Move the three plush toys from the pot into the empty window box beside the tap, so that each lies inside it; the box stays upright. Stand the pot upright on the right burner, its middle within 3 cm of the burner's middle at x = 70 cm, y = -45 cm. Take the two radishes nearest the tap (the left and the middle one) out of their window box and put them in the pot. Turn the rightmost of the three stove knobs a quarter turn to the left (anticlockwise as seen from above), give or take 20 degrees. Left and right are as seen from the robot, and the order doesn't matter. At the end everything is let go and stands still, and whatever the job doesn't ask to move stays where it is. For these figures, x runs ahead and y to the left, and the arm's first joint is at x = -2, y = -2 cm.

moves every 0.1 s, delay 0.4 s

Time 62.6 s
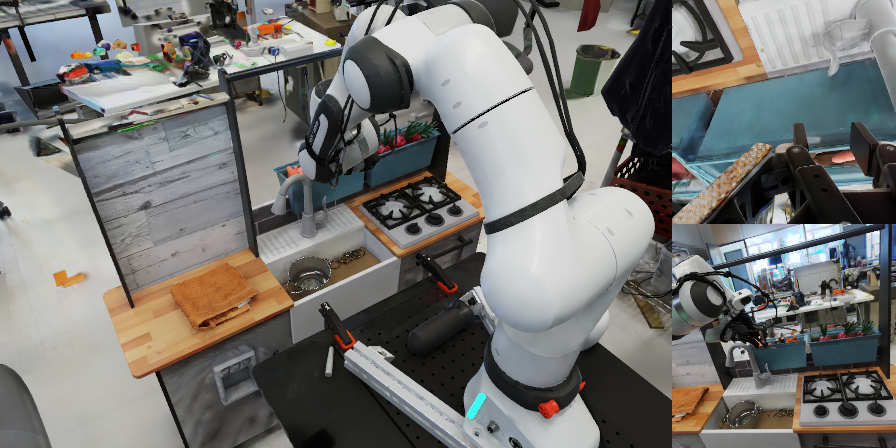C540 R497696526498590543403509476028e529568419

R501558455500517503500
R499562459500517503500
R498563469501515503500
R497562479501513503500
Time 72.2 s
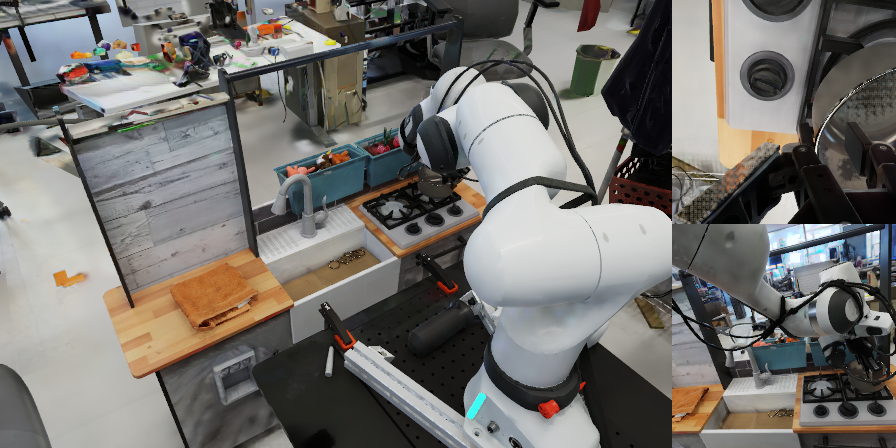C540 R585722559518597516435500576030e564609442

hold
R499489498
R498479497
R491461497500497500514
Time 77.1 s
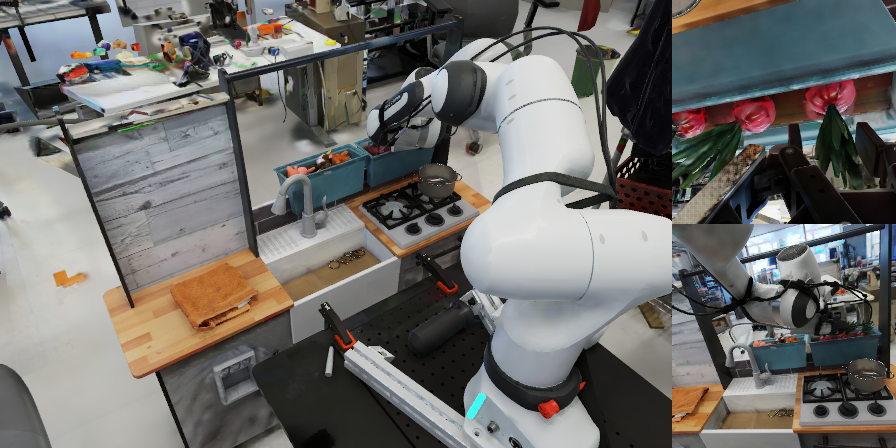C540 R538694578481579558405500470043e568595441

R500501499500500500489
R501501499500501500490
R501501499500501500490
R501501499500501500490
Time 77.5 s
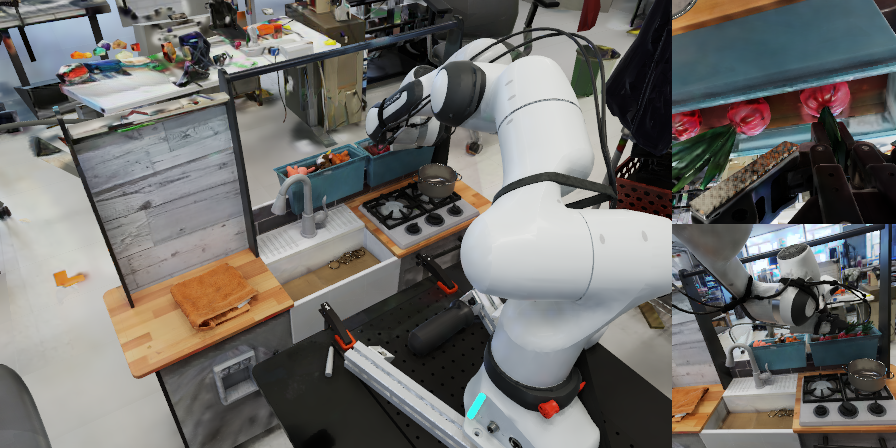C540 R537694578481581556405499469010e568595441

hold
R500489500
R500478501
R505463501
R511450500500501498490
R532456495499502495490
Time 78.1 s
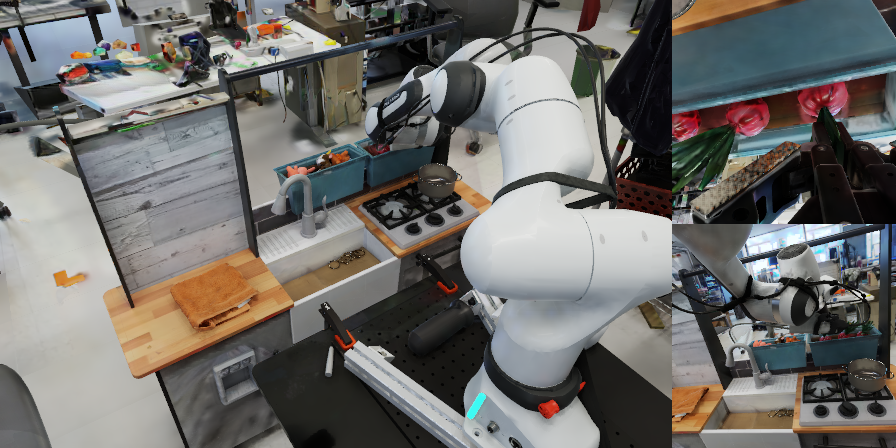C540 R537694578481581556405499469010e568595441

R552469488498504492490
R567484482498505491490
R574495478498506491490
R574500478499506491490
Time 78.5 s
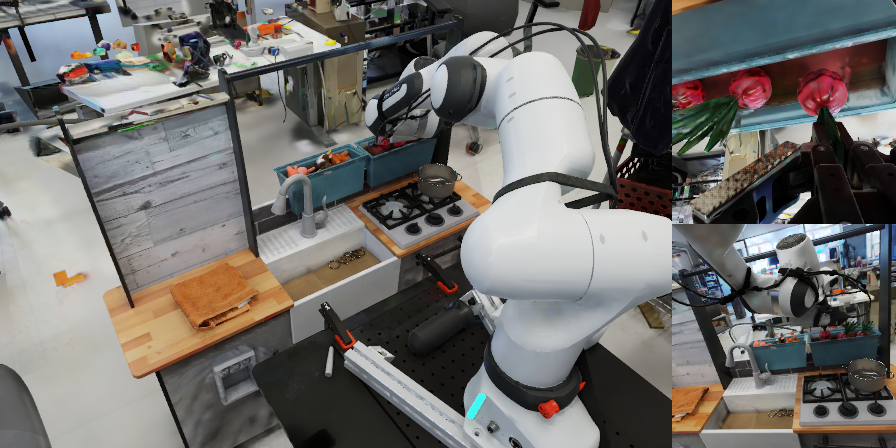C540 R538684581482579558405501469010e568591441

R573500479500506491490
R564508480501505491490
R556516481501505491490
R537530483501504493490
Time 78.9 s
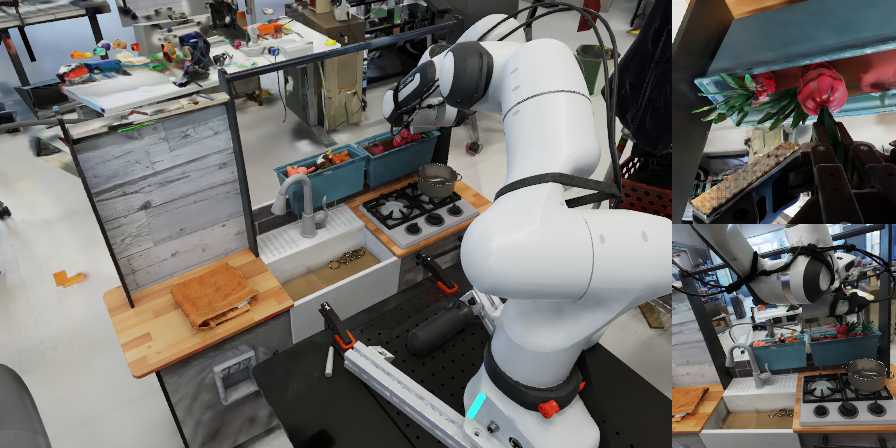C540 R556682580492581558404509474010e571585440

R522541486501503495490
R507549490502502497490
R500553493503501497490
R499548498503501498490
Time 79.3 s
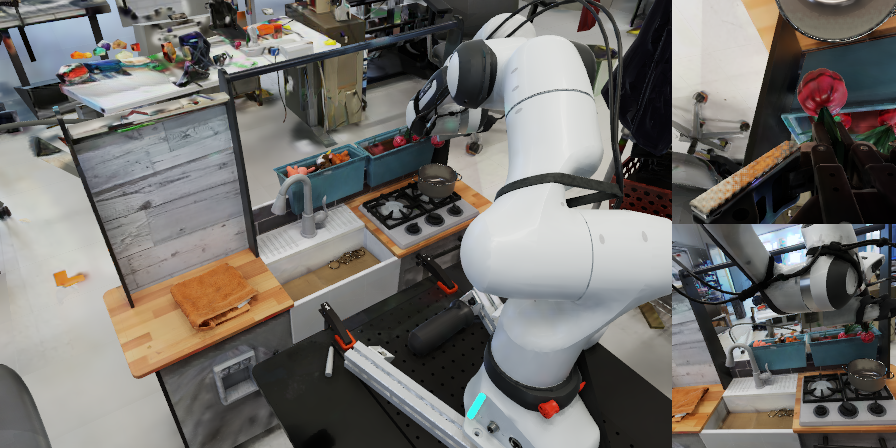C540 R576686577503581558404518479010e574584439

R499542502503501499490
R500535505504501500490
R501531506504501500490
R502525506504501500490
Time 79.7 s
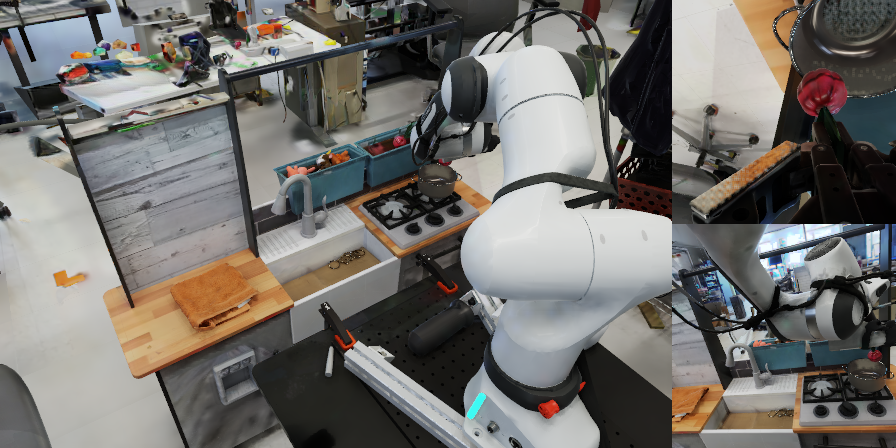C540 R580701572507582557404522480010e572591441

R501521506504501501490
R500512507504501501490
R500504506503501501490
R501499506503502501490
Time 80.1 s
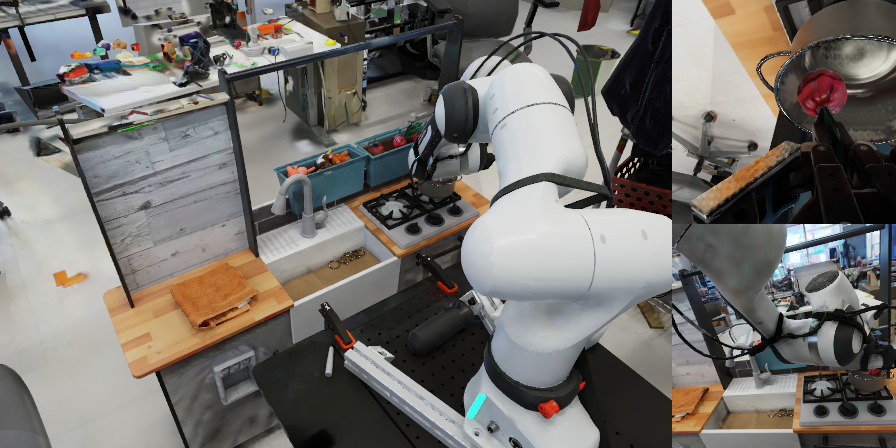C540 R580714571508582557405523480010e571601442

R502497505503502501490
R502497504503502501527
R501499502502502501527
R500500501502501501527
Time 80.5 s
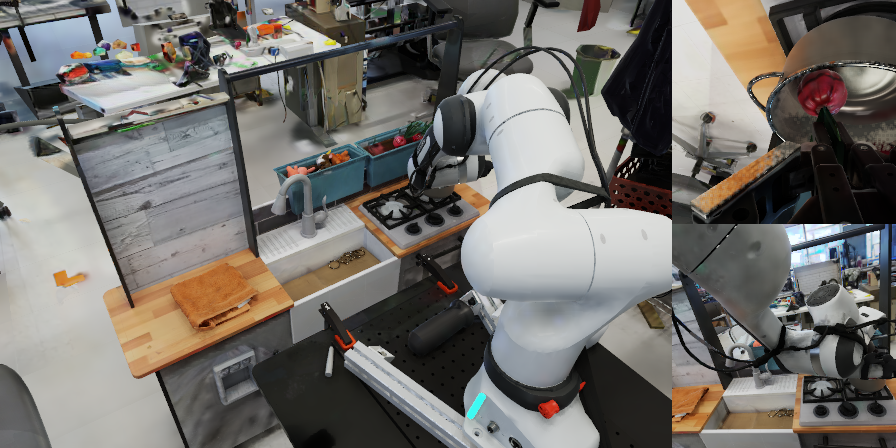C540 R580718572508581558405523480010e571606442

R499500501501500500517
R499500500501500500507
hold
hold
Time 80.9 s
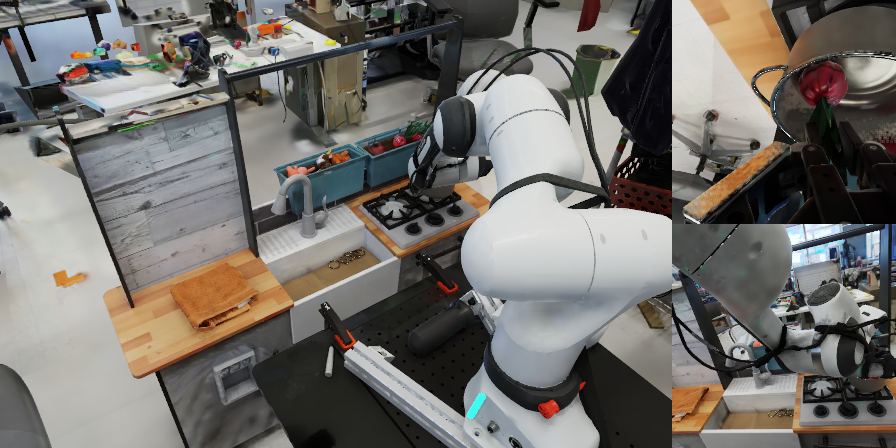C540 R581717573508581559404523482029e572606442

hold
hold
hold
R500490496
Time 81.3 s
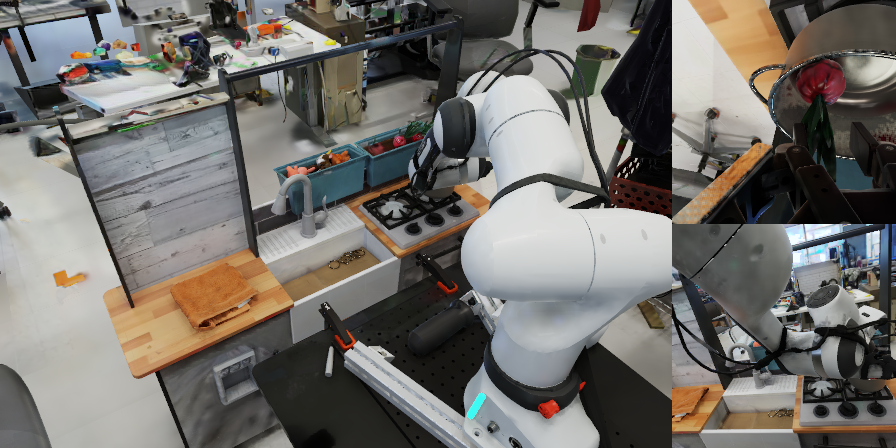C540 R580717573508580560404523483037e572607442

R499480493
R495462489500502502507
R491447484499504505507
R477437487500511513507
R466432490501517521500
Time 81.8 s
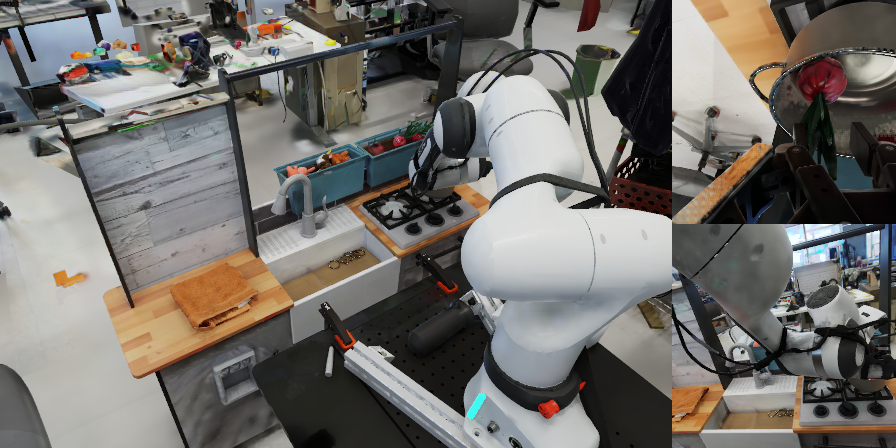C540 R580716573508579561404523483037e571605442

R453432495502523528500
R446435497503526532500
R450452500503527534500
R457467502503527534500
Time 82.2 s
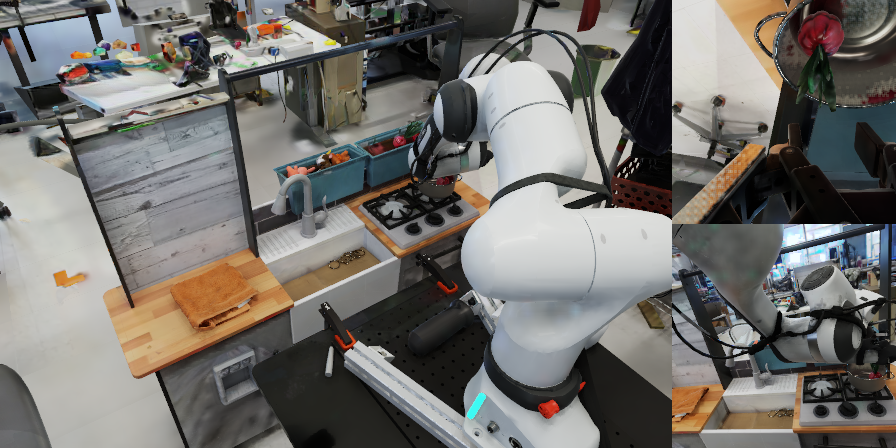C540 R577700576507577564402515492044e569595441

R473489503502523531500
R485504506502521526500
R494508506502515519500
R498509508502511514500
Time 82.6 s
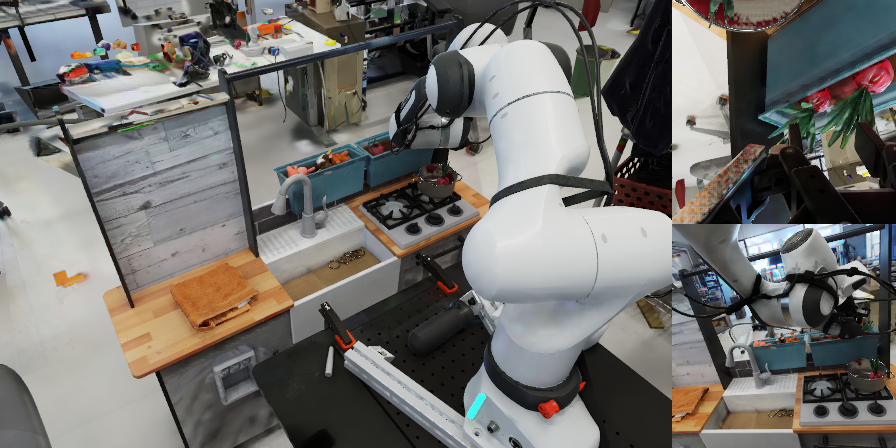C540 R562683579499573569403483518044e565586439

R499508507502507510500
R499506507502505508500
R499504505501503506500
R499502504501502505500
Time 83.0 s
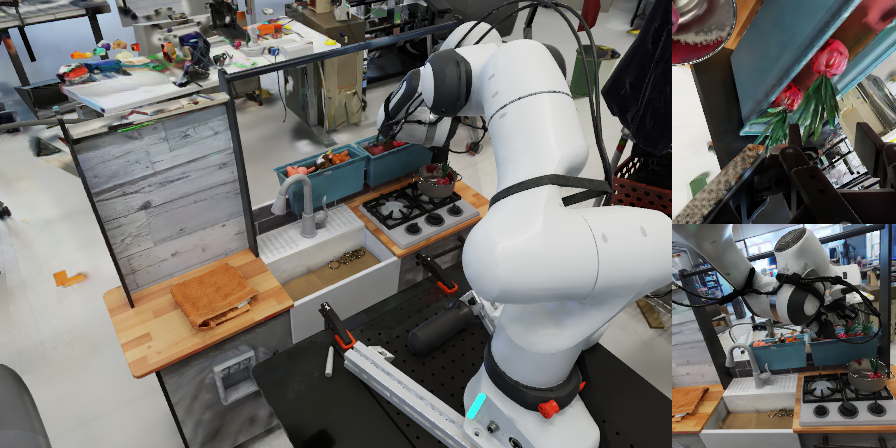C540 R558683580497572570412465532044e563586439

R498501503500501504500
R498500502500501504500
R498500502500501503500
R498500501500501503500
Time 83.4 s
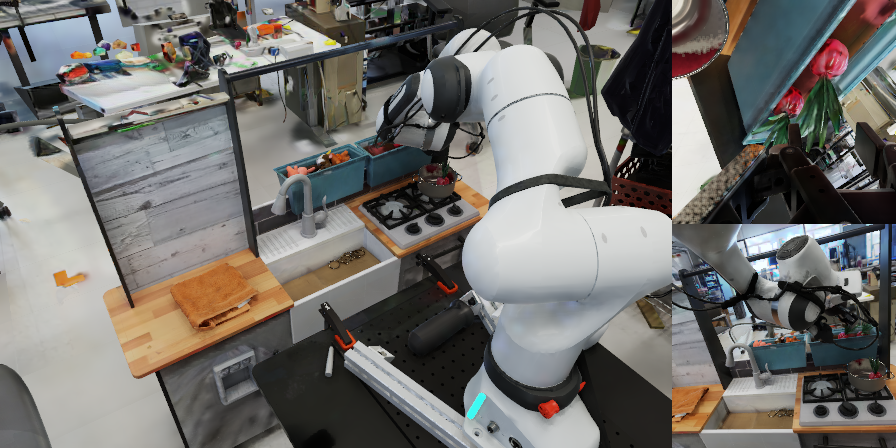C540 R559685581497571571415460536044e564589440

hold
hold
hold
hold
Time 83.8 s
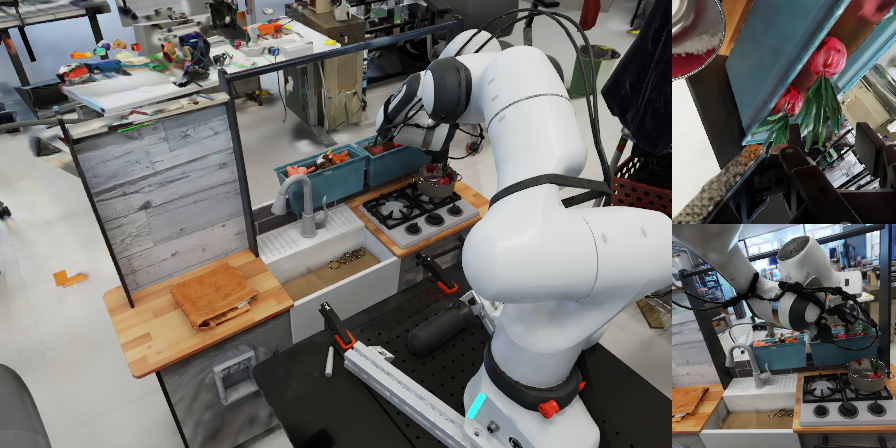C540 R558685582496570571417458537044e564590440

hold
hold
hold
hold
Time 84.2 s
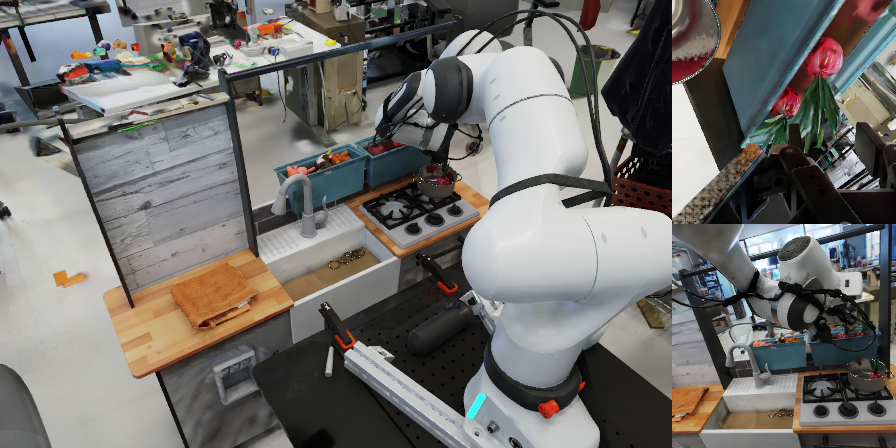C540 R558685582495570571418457537044e564590440

R498507507499500499494
R497514515498500497494
R497520521497500496495
R496523525498501496500
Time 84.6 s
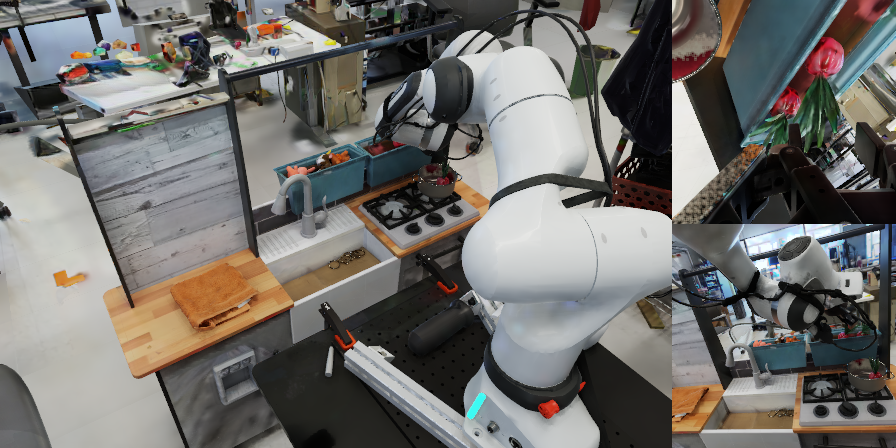C540 R558685582495570571417457536044e564590440

R495521525
R495519524
R496514520
R497510516
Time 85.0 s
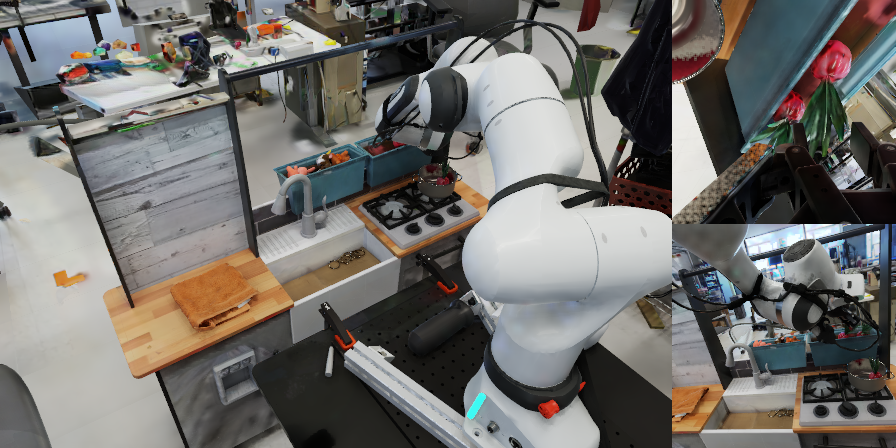C540 R558689585496572569416461537038e563597441

R497505511
R496502508
R497500505
R498499503
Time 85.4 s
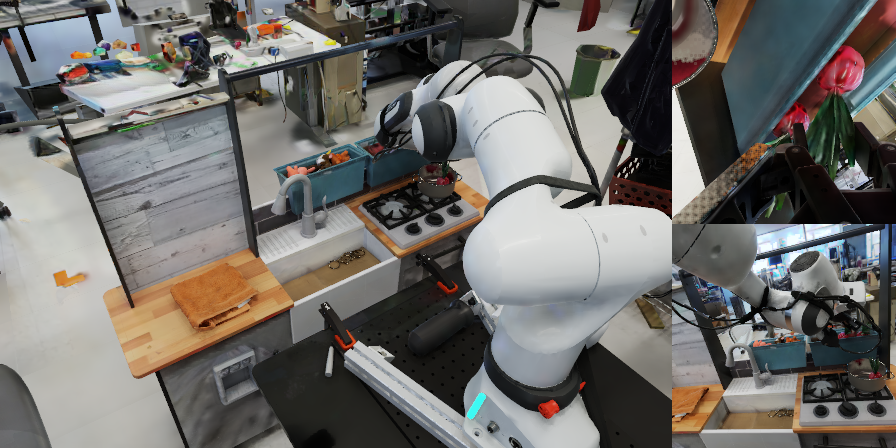C540 R558694590497572569415462537038e562607441

R499499502499502500462
R499500501499502500462
R499501500499502500465
R499501500499501500475
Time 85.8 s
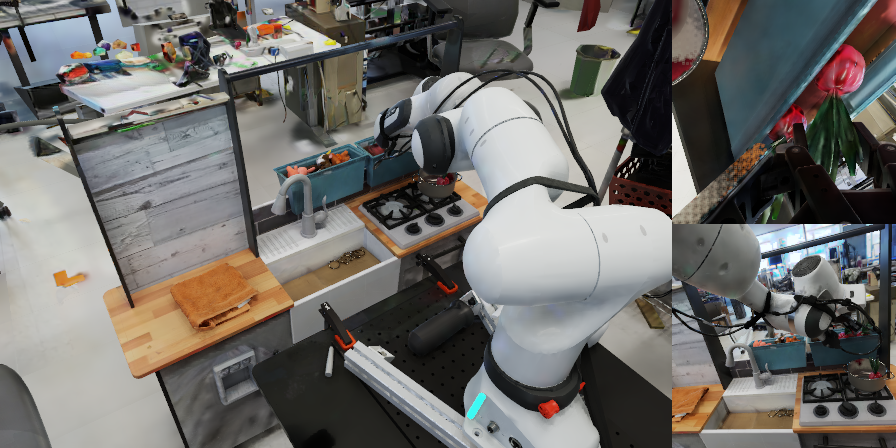C540 R557695592497571570415461536038e562613441

R499501499500501500485
R501504498499500499490
R503505497499500499490
R503505497499500499490
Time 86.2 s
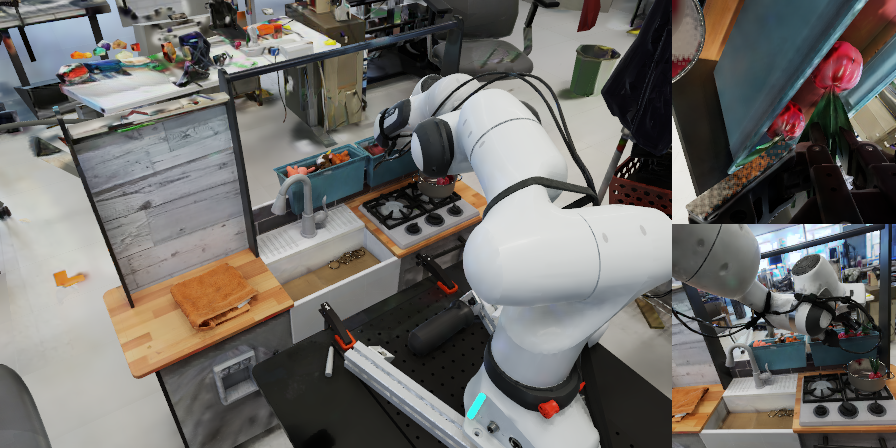C540 R557694592497572570416461537013e562613441

R503505497
R503505497
R503505497
R503505497
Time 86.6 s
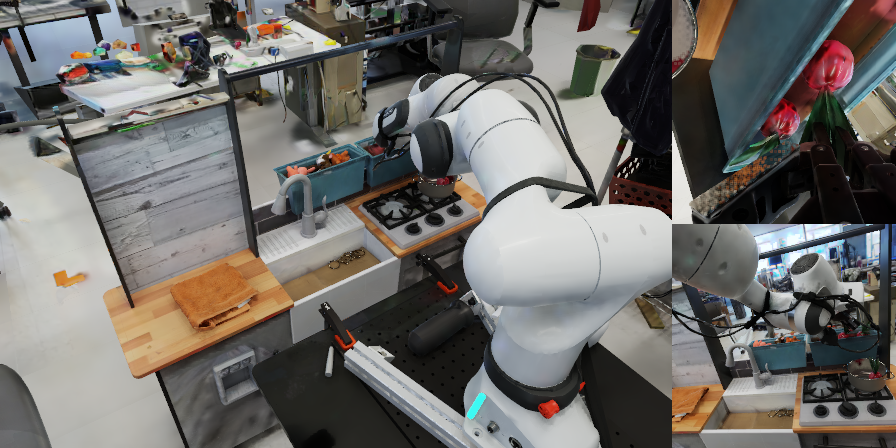C540 R556693593498572570416461538010e562613441

R503505497
R503505497
R502493498
R502481498
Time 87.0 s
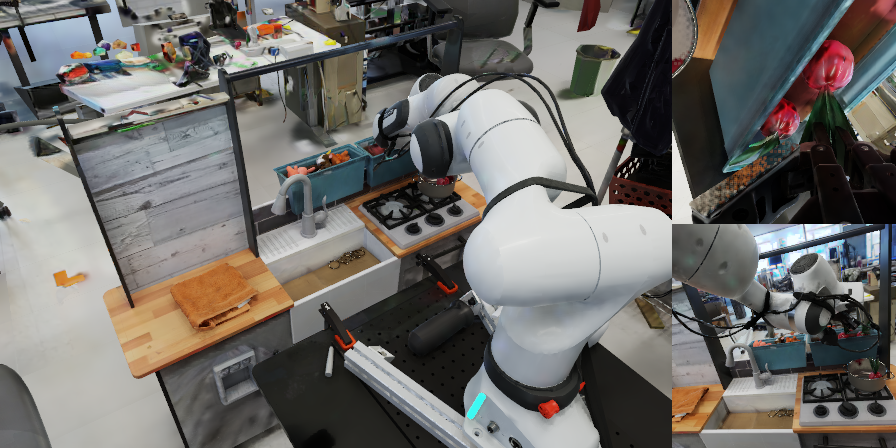C540 R556693593498572570416461538010e562613441

R503465496
R503449495499501499490
R512447480500504496490
R521452463500508493490
R530468445500511491490
R535480431500514490490
R536498426500515490490
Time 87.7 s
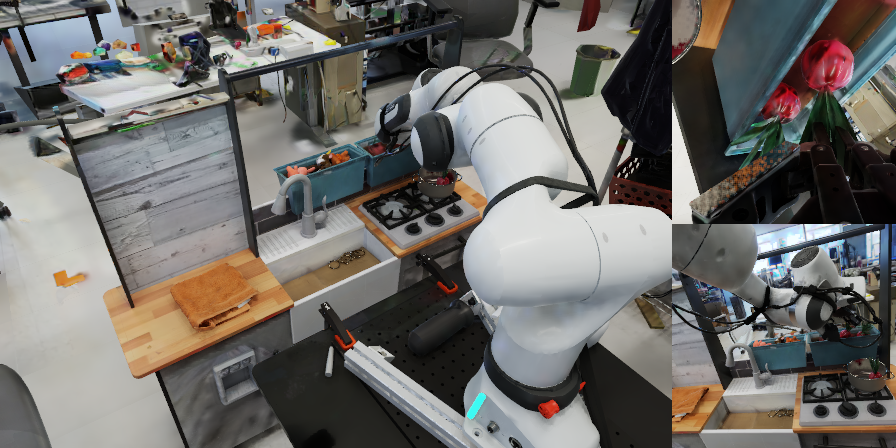C540 R559688593500572570416462538010e561608441

R535510426500515491490
R523523441501512493490
R513533456502509495490
R504540474503506497490
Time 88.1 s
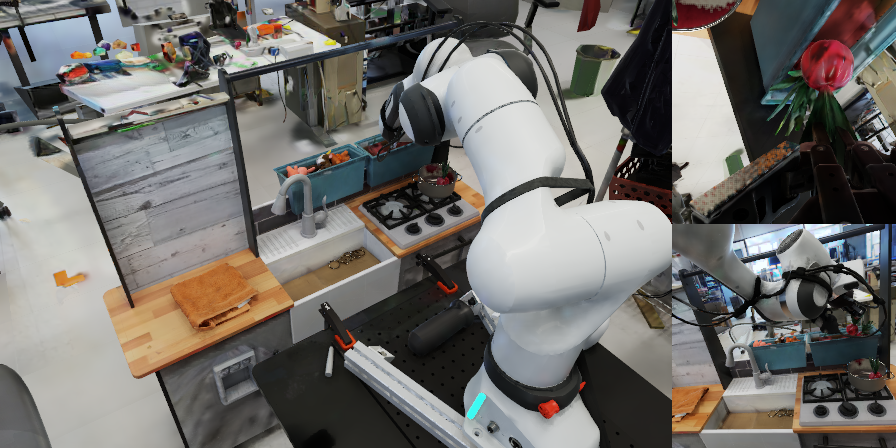C540 R568681584514570570416471545010e553593439

R499545486504504497490
R497542495504502498490
R495538501505500499490
R493533506505499500490
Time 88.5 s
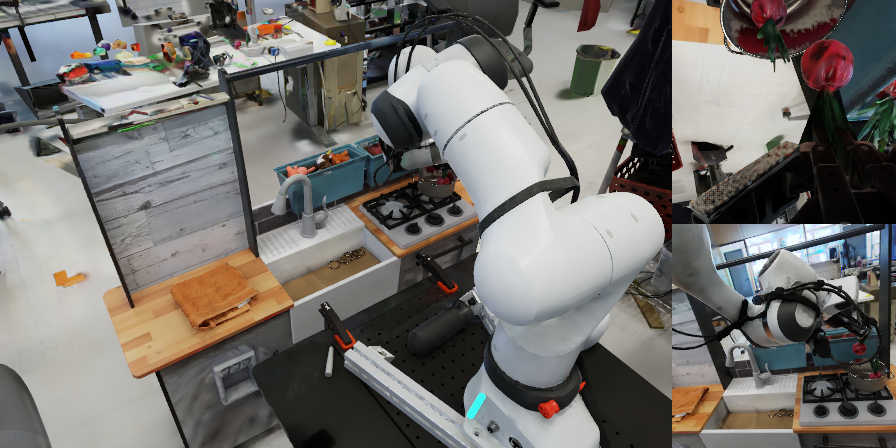C540 R578692567529570565420480557010e541592434

R492529509505499501490
R492522510505499502490
R492517510505499502490
R493508510505499502490
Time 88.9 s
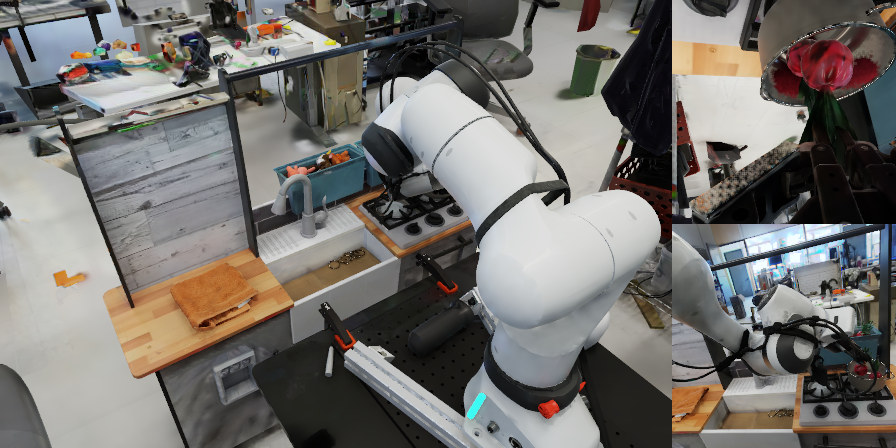C540 R579705563533569564421483559010e538602434

R493501510505499502490
R493496510504499502490
R493494509504500502490
R493494508504500503527
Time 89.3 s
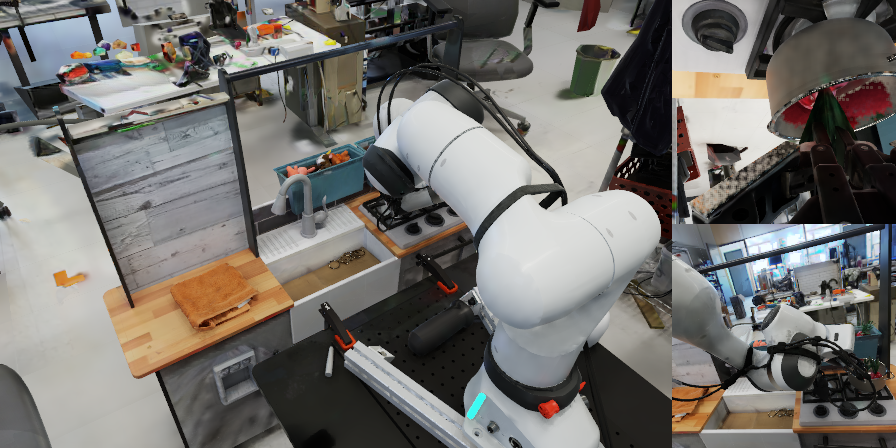C540 R579715562533569565421483559010e538610434

R493495506504500503527
R494497505503499502526
R495499502502499501517
R497501500500499501507
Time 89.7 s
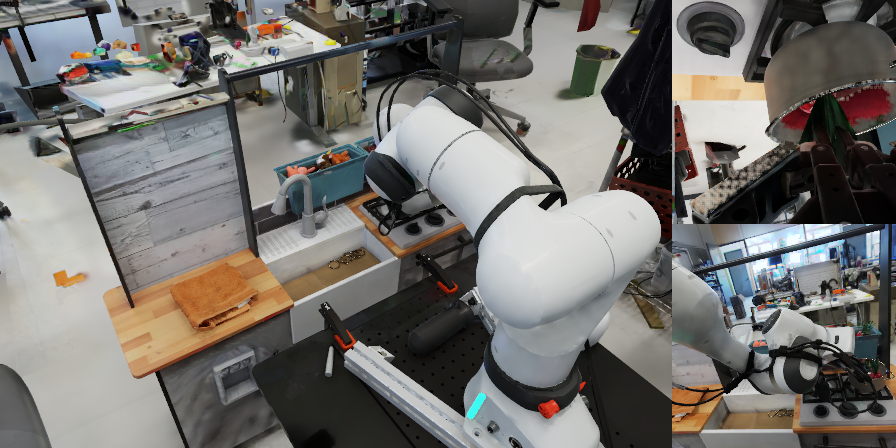C540 R579715563533568565421482558011e538612434

R498501500
hold
hold
hold
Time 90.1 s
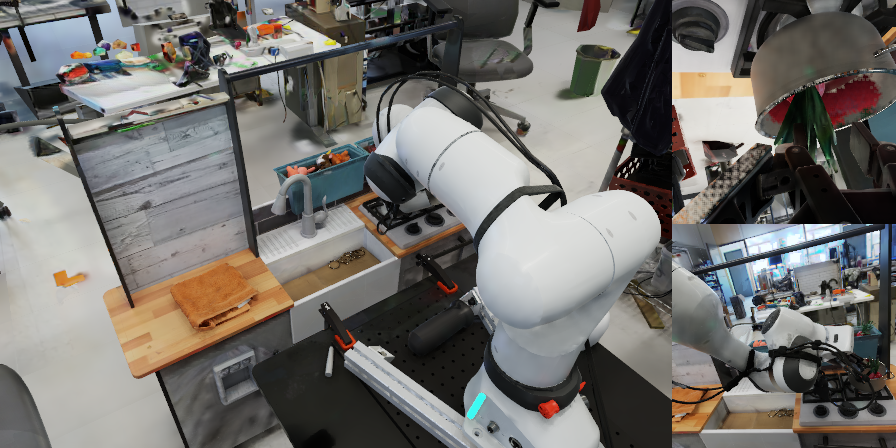C540 R577714565532567567421479558038e539613434

hold
R497492494
R494485489
R491472479499500500519
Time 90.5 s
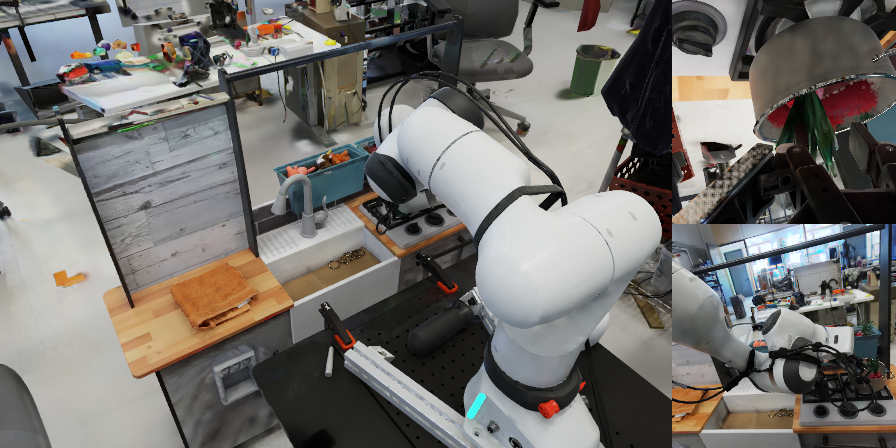C540 R577714565531567568421479557037e539613434

R488461468499501500519
R485452458498502500517
R482448450497502500507
R483451449496502500500
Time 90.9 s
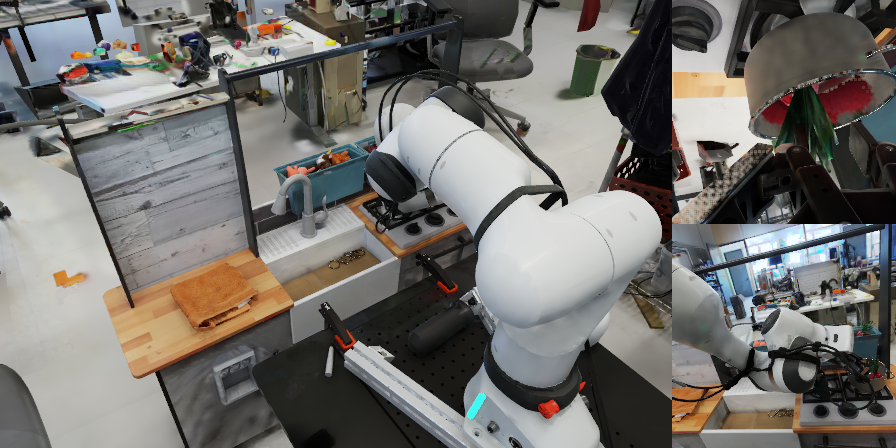C540 R576712565530566569420478556038e539611434

R486456449495502501500
R492467456495502501500
R498476463496503500500
R502486472497502500500
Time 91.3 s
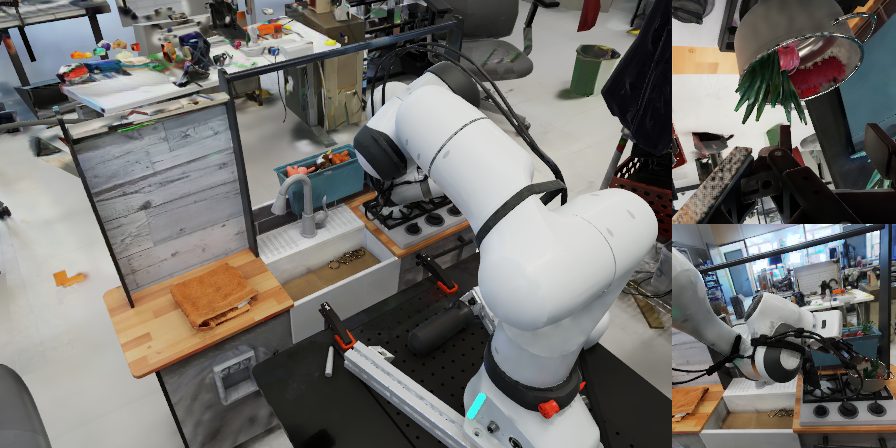C540 R572700560530564571420477555056e534599432

R504492479498502500500
R506495484
R506496488
R504496489
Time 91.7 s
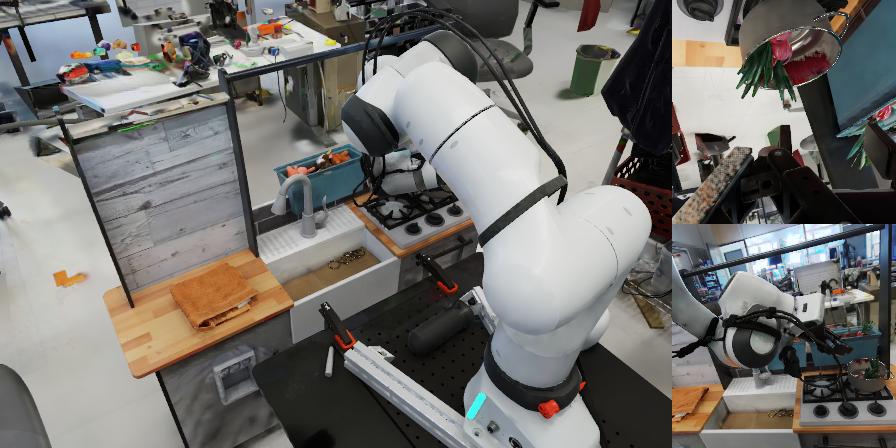C540 R568690551530566569420478556056e530586427

R503495490
R502495492
R501496494
R501497497
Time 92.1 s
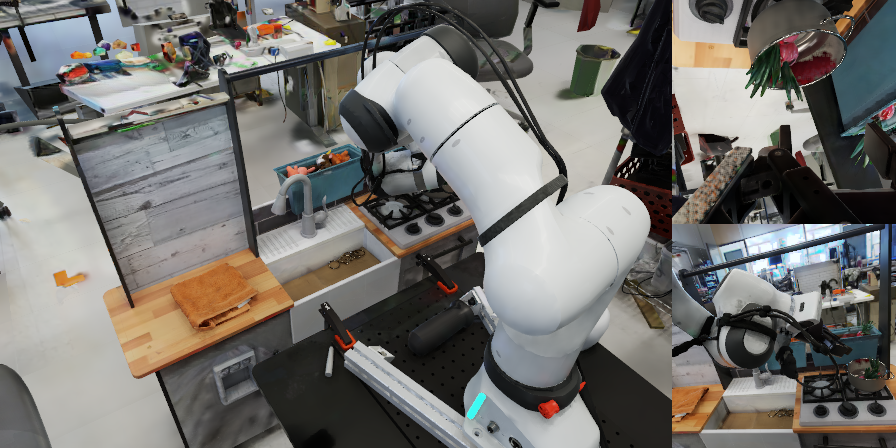C540 R569690550530566568420479556056e529583426

R501498499
hold
R502500502
R501501502
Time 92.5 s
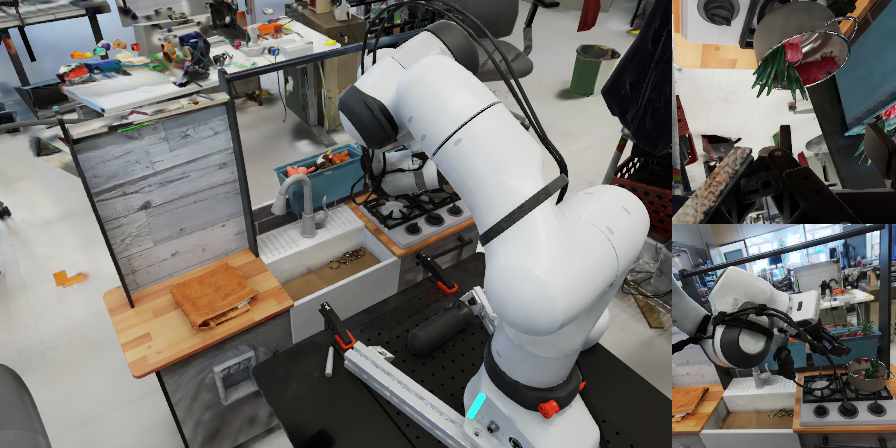C540 R569689547531567568421479557056e529582425

R501502502
R500502502
R500502502
R500502502
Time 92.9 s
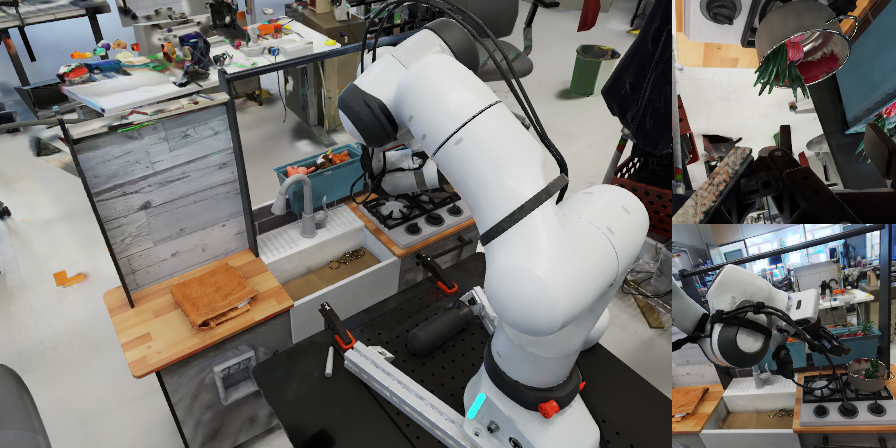C540 R569688547531567568421479557056e529581425

R500502502
R500502502
R500502501
R500503501
R500502501
R500502501
R500501502
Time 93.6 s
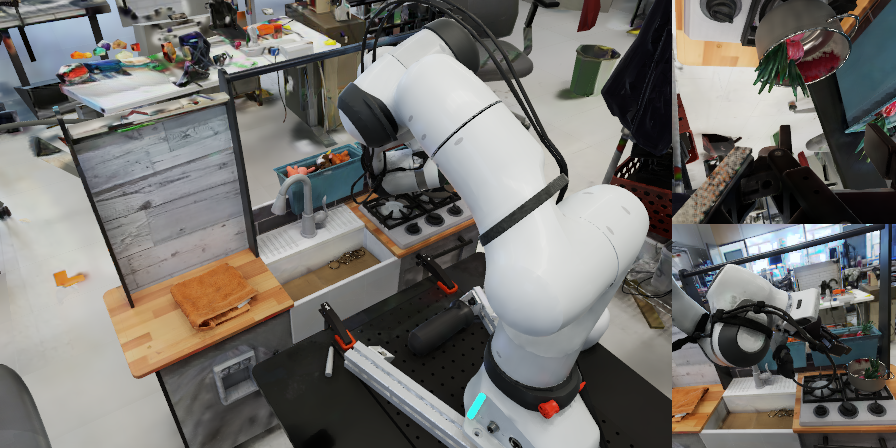C540 R569688547531567568420479557056e529581425

R499500502
R499500502
hold
hold
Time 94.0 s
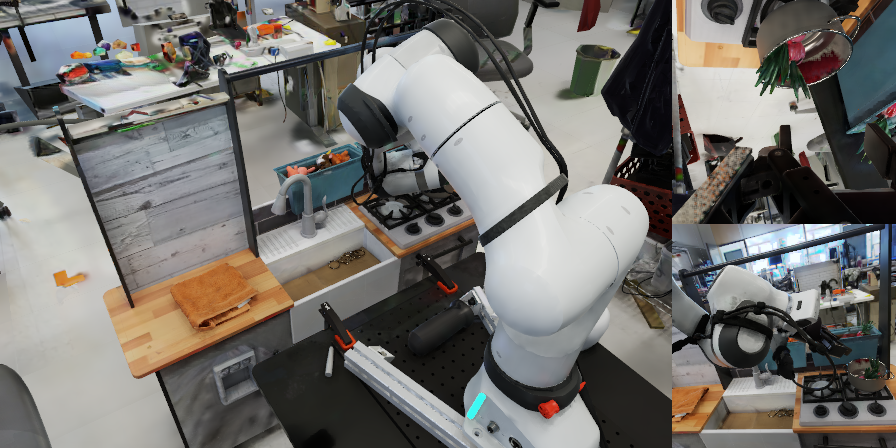C540 R569689547531567567421479557056e529581425

hold
hold
hold
hold
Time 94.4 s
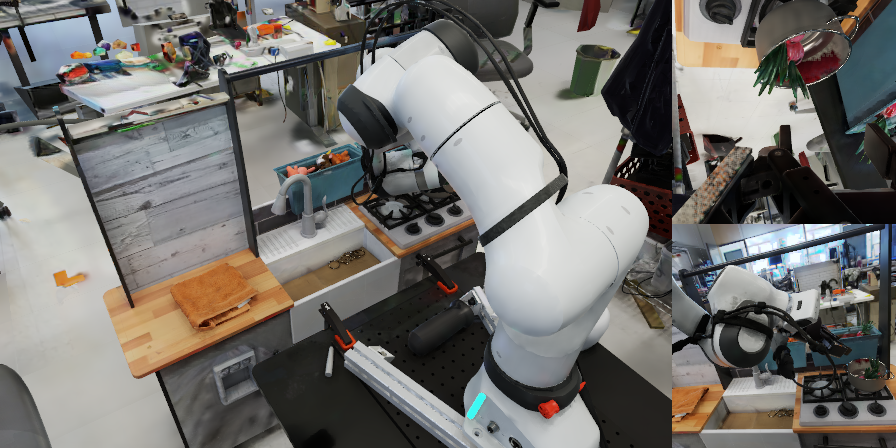C540 R569689547531567568421479557056e529582425

hold
hold
hold
hold
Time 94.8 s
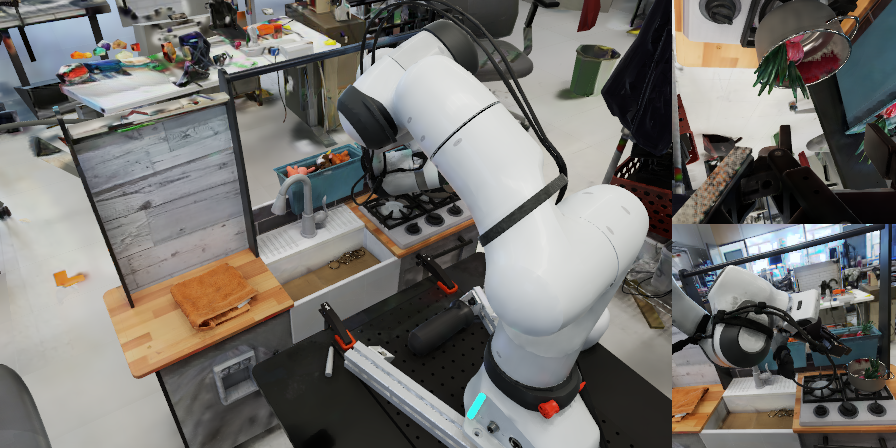C540 R569689548531567568421479557056e529582425

hold
hold
hold
hold
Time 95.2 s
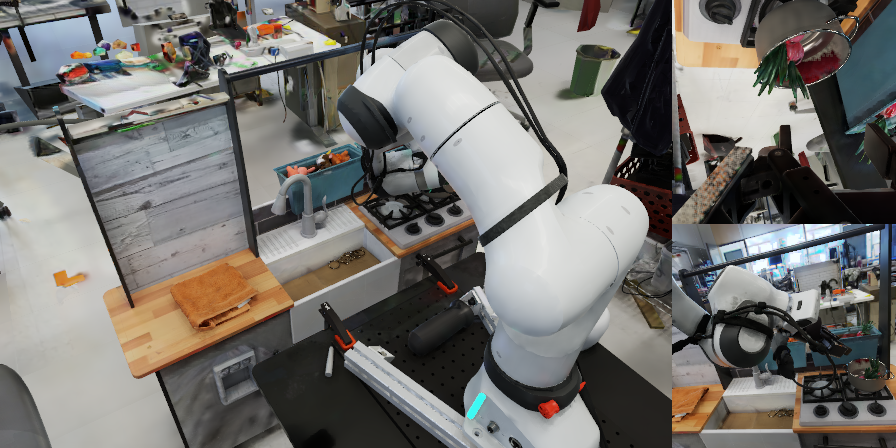C540 R569689548531567568421479557056e529582425

hold
hold
hold
hold
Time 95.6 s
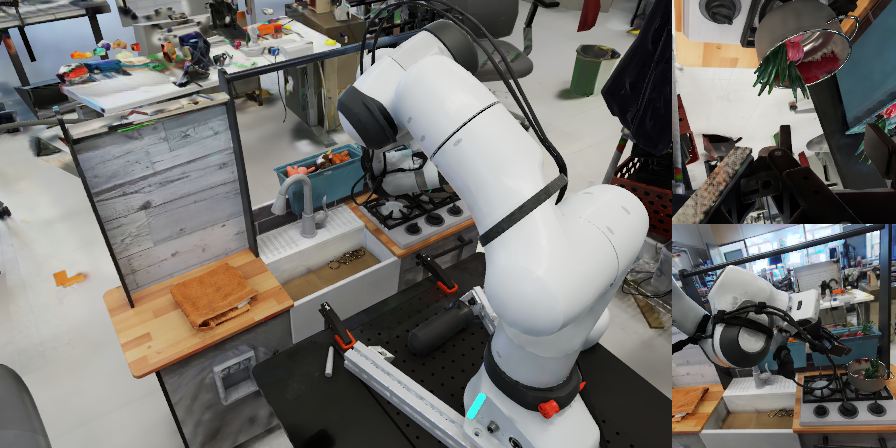C540 R569689548531567568421479557056e529582425

done
